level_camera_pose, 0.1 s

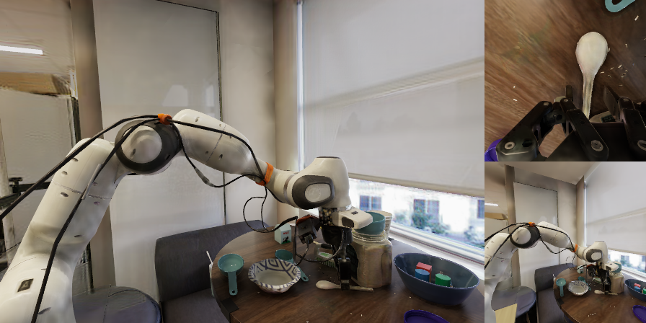R 270 386 624, 12 99 -4, 21 2 98, 44. Camera 407, 0 8 100, 100 2 0
R568597406512599496521502598044

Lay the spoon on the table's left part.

R568598406514599497521500598044
